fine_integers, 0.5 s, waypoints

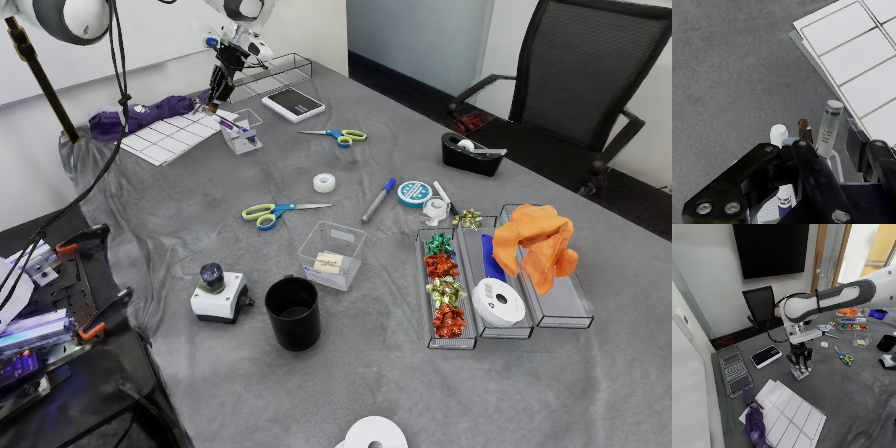R 566 318 128, -57 12 -82, 21 98 0, 30. Camera 265 -721 617, 40 62 -68, 82 -58 -5
56560,31847,12799,-2633,-25140,-842,3050

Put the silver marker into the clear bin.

56812,29805,14309,-2486,-25260,-673,2989
